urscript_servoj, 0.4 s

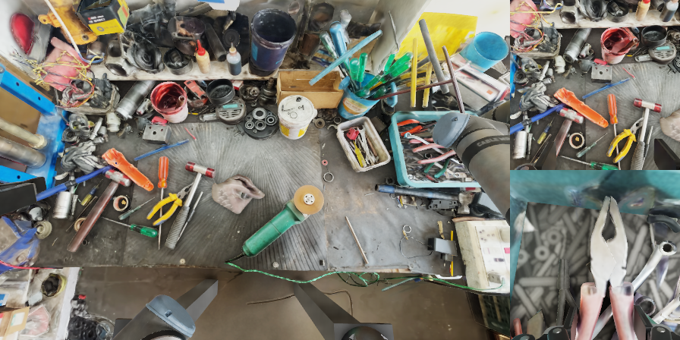R joints -105 -122 -94 -52 87 61, 590 -618 45, 2 -6 -100, -97 -24 -1, 53. L joints -44 -53 -111 -86 69 42, 376 362 428, 49 -1 -87, 0 -100 1, 88. Camera 294 -10 795, 28 1 -96, 2 -100 -1
servoj([-1.8387, -2.1317, -1.6402, -0.9085, 1.5266, 1.0594]) # right
rq_move(100) # right
servoj([-0.7698, -0.9196, -1.9348, -1.4929, 1.2040, 0.7270]) # left
rq_move(0) # left

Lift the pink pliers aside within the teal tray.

servoj([-1.8330, -2.1175, -1.6287, -0.9429, 1.5280, 1.0690]) # right
rq_move(215) # right
